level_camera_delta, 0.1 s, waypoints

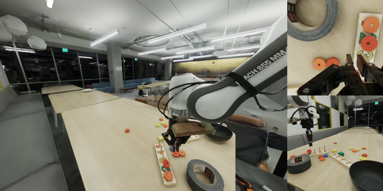R 145 355 353, 1 100 -1, -99 0 -13, 12. Camera 460, 0 25 97, 100 1 0

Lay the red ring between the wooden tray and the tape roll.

R486506496500471500542
